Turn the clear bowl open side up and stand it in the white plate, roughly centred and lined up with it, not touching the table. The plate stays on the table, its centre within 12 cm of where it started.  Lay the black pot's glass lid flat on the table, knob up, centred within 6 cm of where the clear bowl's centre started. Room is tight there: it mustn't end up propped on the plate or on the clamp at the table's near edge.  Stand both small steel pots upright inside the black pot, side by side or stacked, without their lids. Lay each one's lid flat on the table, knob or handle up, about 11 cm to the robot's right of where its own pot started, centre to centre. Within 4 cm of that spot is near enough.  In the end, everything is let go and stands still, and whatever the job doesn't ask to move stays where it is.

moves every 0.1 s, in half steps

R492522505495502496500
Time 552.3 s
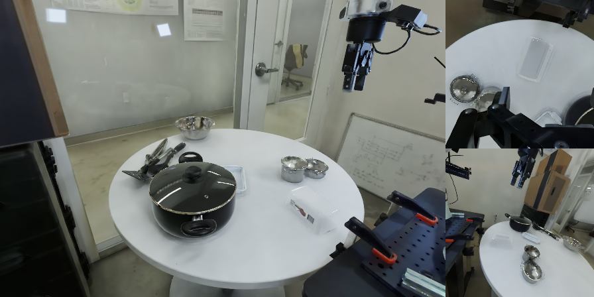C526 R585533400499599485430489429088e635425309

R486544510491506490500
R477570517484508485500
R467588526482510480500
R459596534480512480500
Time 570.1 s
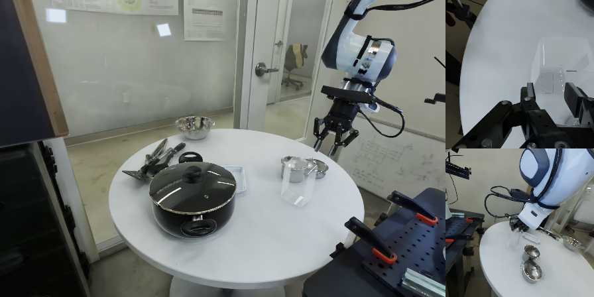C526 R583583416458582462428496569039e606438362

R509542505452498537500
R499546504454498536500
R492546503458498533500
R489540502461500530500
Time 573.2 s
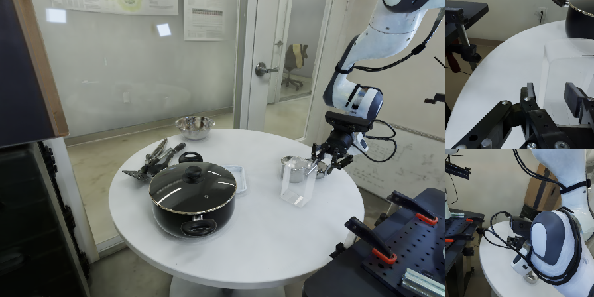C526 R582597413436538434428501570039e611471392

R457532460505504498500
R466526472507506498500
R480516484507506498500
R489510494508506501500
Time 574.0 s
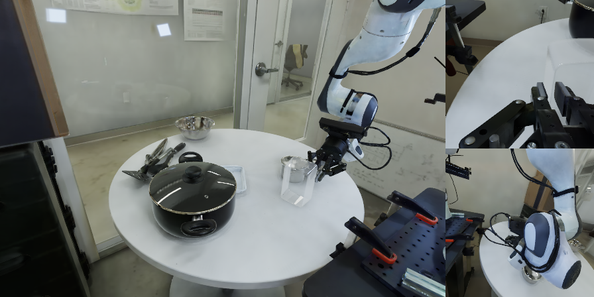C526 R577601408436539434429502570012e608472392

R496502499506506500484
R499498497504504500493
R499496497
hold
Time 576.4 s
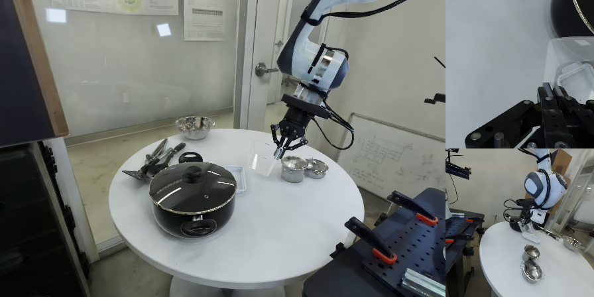C526 R548588417459586469414474543003e594443362

R456508550545482487498
R454510547545482487497
R451510546545480487498
R448510542545480487498
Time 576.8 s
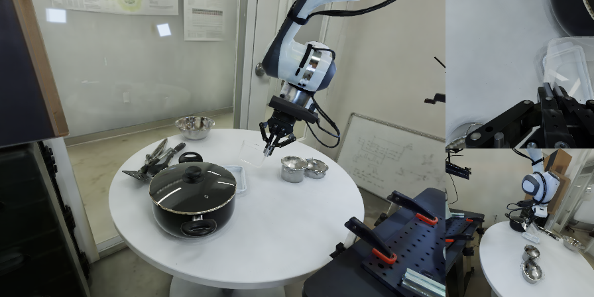C526 R541589424466593488409471530003e589443358

R447512544545480487497
R447516544546480485498
R449520545546478485497
R450542530540480485498
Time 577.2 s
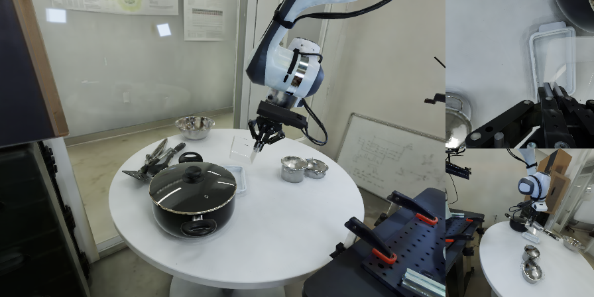C526 R534588430472596508406471516003e584444355

R453558517530484488498
R458568510523488490497
R462568509517490494498
R465560514514492497498
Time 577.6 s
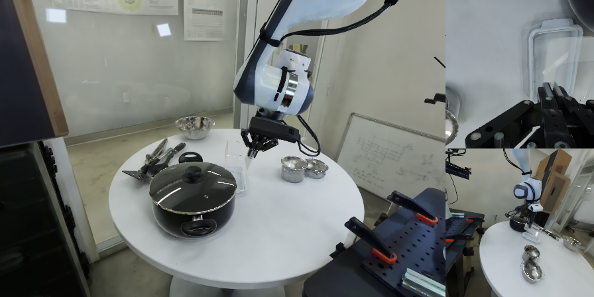C526 R530594428477595519403475507003e578448356

R464550516511492498498
R467542520509494499498
R471534519506496500498
R476532519
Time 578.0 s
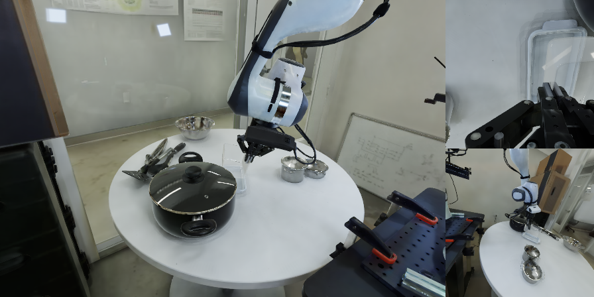C526 R528598428478595523403477504003e575452357

R480534518
R483536517
R483540517
R483534517
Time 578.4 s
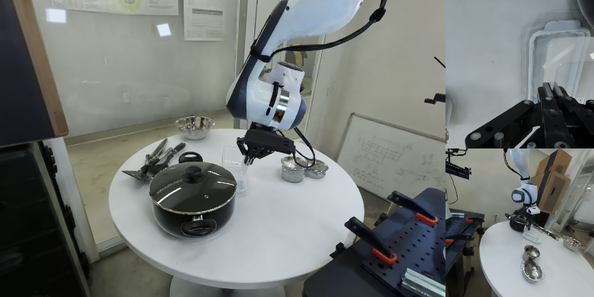C526 R528600429479595524403477504003e575453359

R481530516
R479524516
R479520516
R480518514
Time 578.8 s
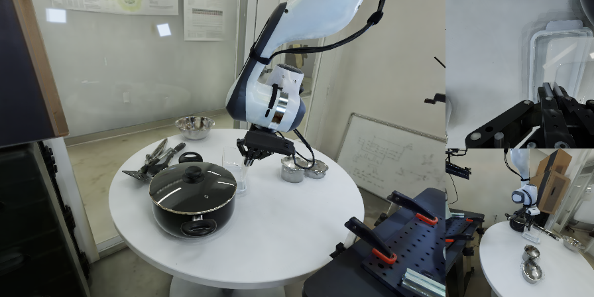C526 R527601429479595524403477504003e575455360

R480518514
R484518513
R490516509
R494510504
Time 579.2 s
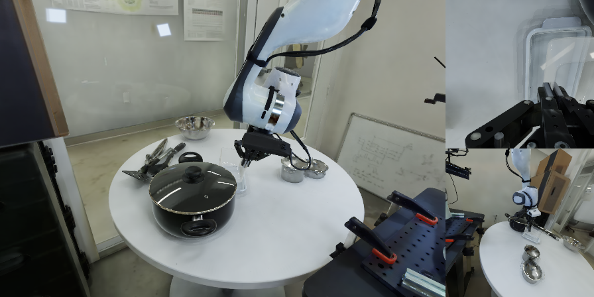C526 R526603430477595523403476503003e574457362

R497504501
hold
R501494498
R501494496
R501494496
R501494496
R501494496
R501494496
R501494496
R501494496
R501494496
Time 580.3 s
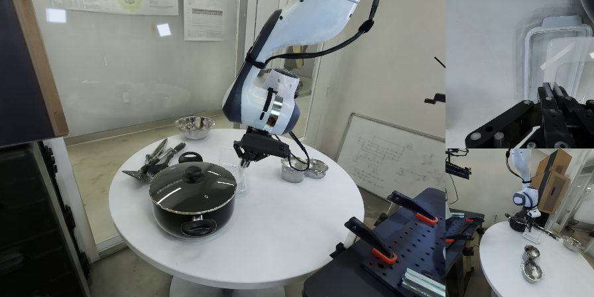C526 R525604431477595523403476503003e574458363

R501496496
R502496494
R504498495
R504500495
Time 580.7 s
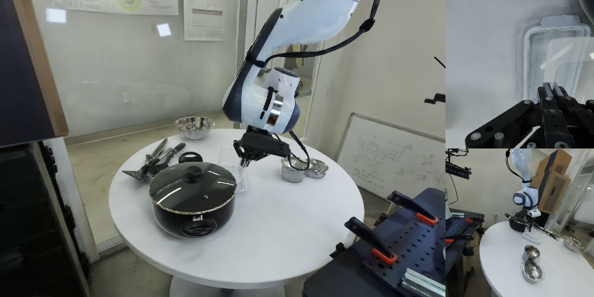C526 R525603431477594524403476503003e574457362

R501500496
R501502496
hold
hold
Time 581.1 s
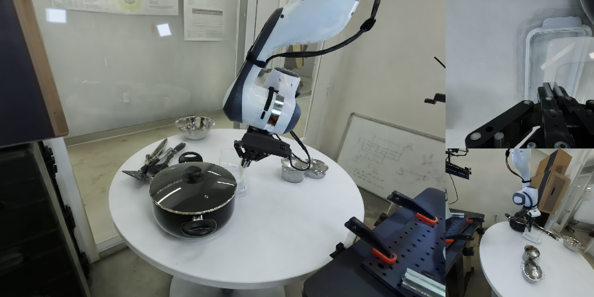C526 R525603431477595523403476503003e574457362

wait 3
R504514501
R510526502498500499498
R510538502
R507548505
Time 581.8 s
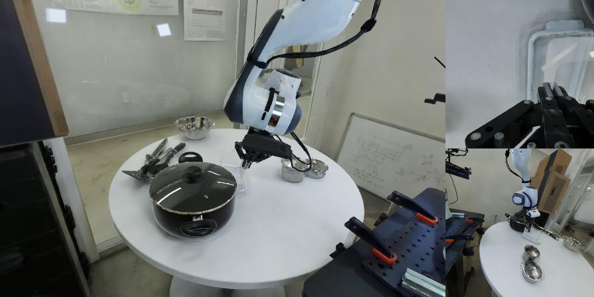C526 R526604430478595523403476504003e575457363

R505550508
R502548511
R496538516
R494528521
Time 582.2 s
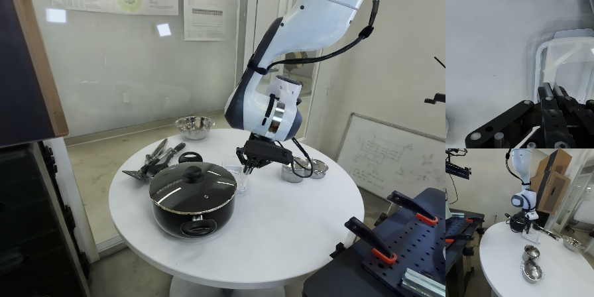C526 R527609428478595521403477505003e575459366

R493520523
R494516521
R500516523
R505516527
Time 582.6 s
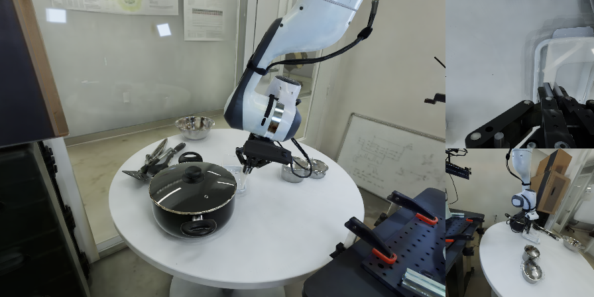C526 R527609429478595522403476504003e575460366

R510514531506498496498
R511514532505498491498
R506514528509498486498
R499514519509498482498
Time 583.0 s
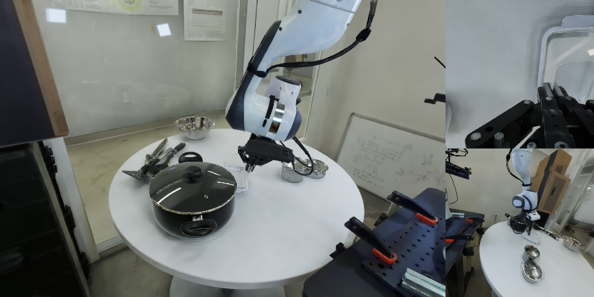C526 R530609432480595524402479503003e574461365

R488516510510500480498
R485516505510500478498
R485516505510500480498
R488516508508500479498
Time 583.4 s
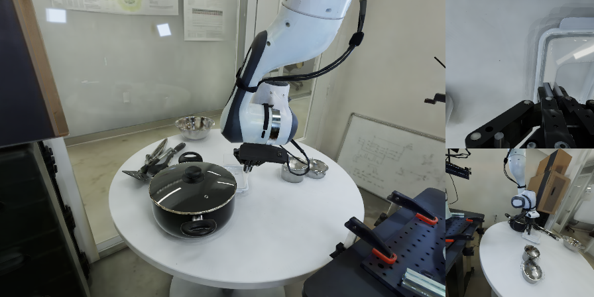C526 R528609432490595529401489502003e562464352

R494516511506500485498
R499516515502500490498
R501516515
R503514516
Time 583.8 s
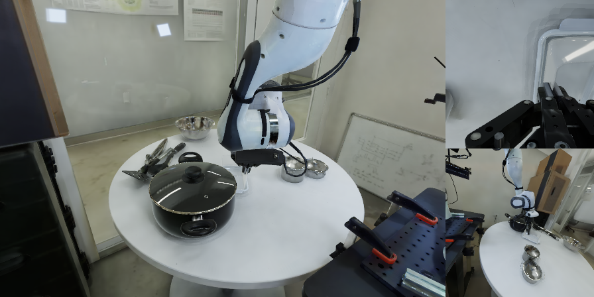C526 R527610432494595531400494501003e558466346

R503510516
R500508513
R498508510
R498508506
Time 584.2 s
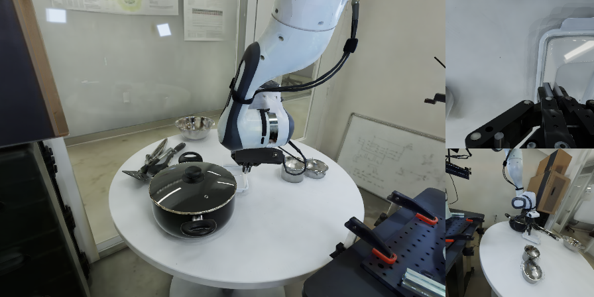C526 R528611433495595530400495501003e557467347

R499506502
hold
hold
hold
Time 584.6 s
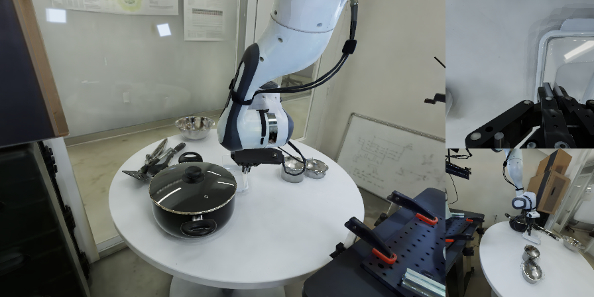C526 R527611434495595530400495502003e557468347

R501502498500500500524
R501500498500500500524
R501478492500500500521
R502452484500500500512
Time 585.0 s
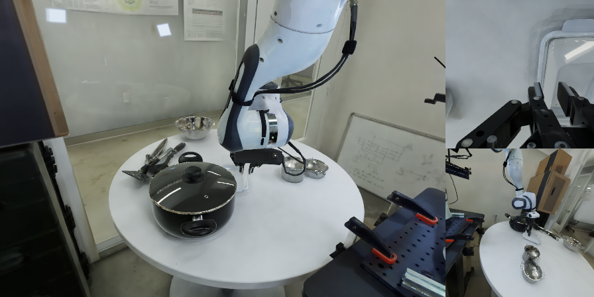C526 R528611433496595530400495502023e557468347

R492406469497500501540
R482366451494500500540
R460340431485500501539
R468372432485500501529
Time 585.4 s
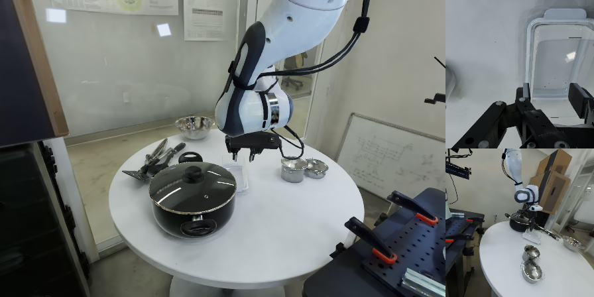C526 R523597432497595530400497501052e558460338

R461376428482502502521
R453394420478502500512
R435398411475500499500
R422420406477500500500
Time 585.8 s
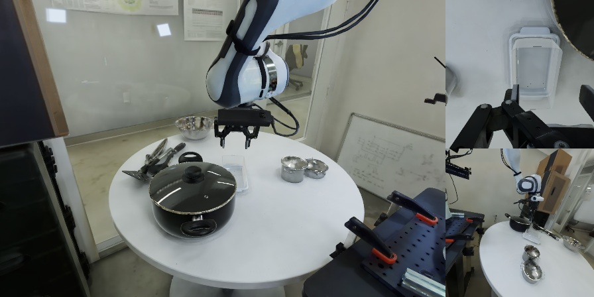C526 R514582423499598521400498501069e563452329

R418442407478500500500e520472463
R424462413480500501500
R446478435485500499500
R446486439487500500500
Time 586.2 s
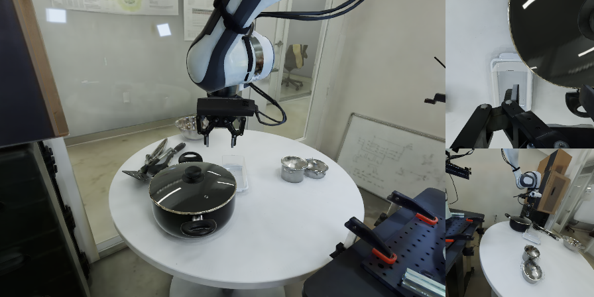C526 R503577412499599512400499501069e564450325

R442492438487500500500
R434498432487500500500
R439500441490498498500
R441504446490498498500
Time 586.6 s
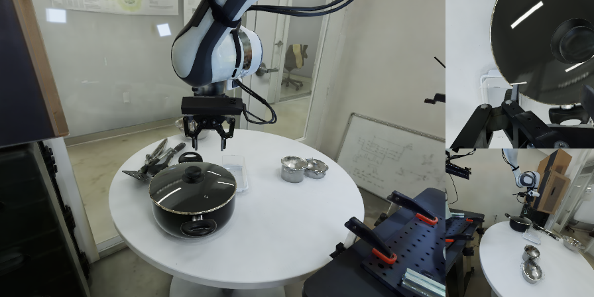C526 R495576404499600507400499501069e564451324

R449504453492500499500
R454504459492500499500
R458502463492500499500
R461502466494500500500
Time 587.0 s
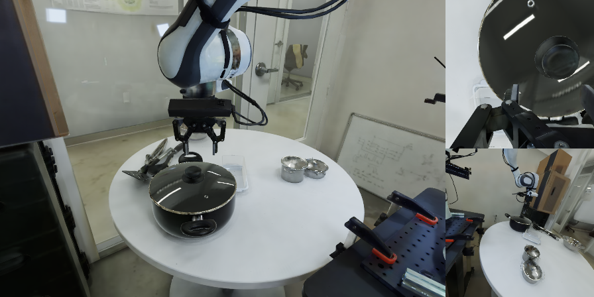C526 R490577399501600504400501501069e562453323

R466502470493500502500
R470502472493500502500
R474500473493500502500
R474500473493500502500
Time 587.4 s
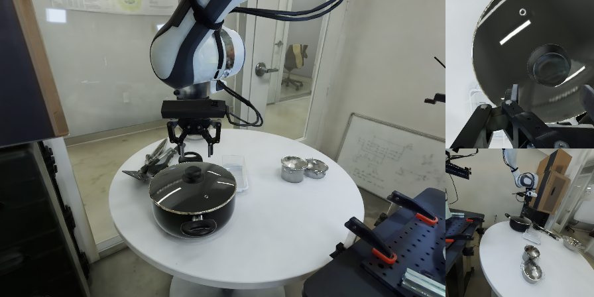C526 R487577397502600503400502500069e561454322

R472500472493500502500
R475500476495502502500
R480500480495502502500
R485500484
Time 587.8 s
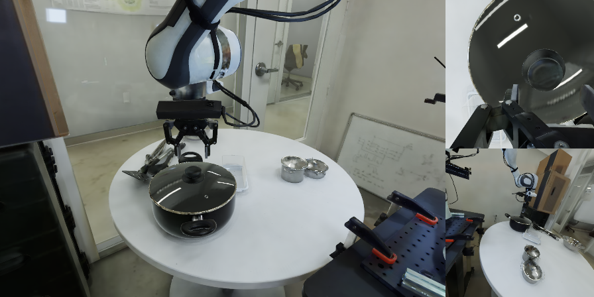C526 R486577395502600502400502500069e560454322

R487498484
R486498486494500504500
R486498486494500504500
R488498487
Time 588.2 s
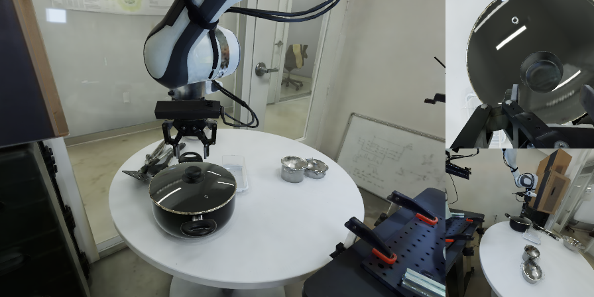C526 R485577394502600501400502501069e560455322

R493498491
R496498494
R499500497
R500500500
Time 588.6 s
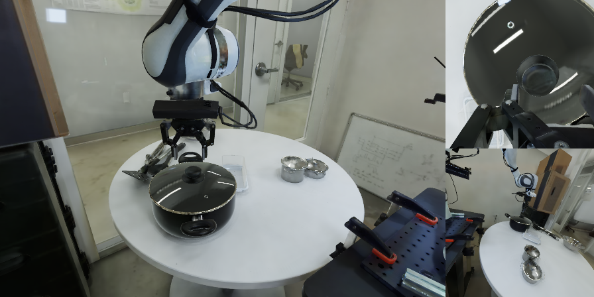C526 R484577394501600500400501501069e560455322

hold
hold
hold
hold
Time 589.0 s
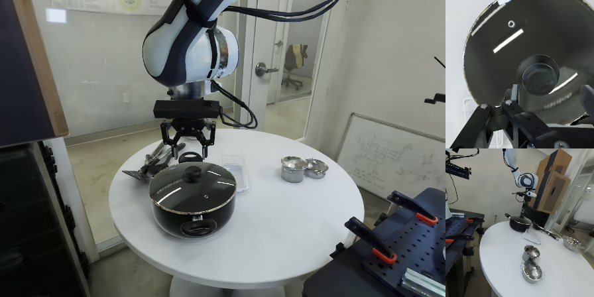C526 R484578394500600499400500501069e560455323

hold
hold
R507524503
R513552505
R512568507
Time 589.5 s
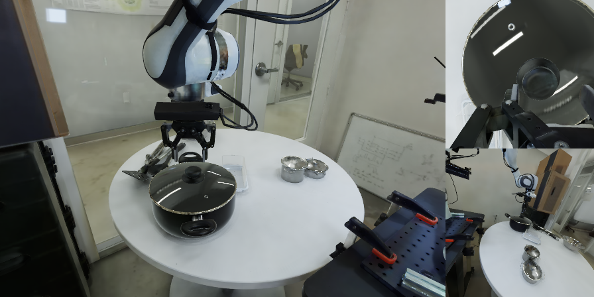C526 R484579393500600498400500500069e560455323

R513578511
R506560513506500500500
R501538513508500501500
R497518514508500501500
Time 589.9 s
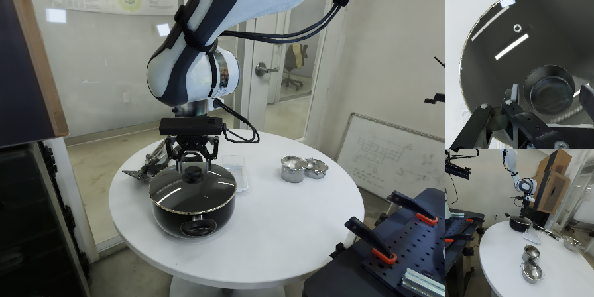C526 R486588393502600497400502500069e557459324

R493506512507500503500
R493502512507500503500
R493504512507500503500
R496504509506500502500
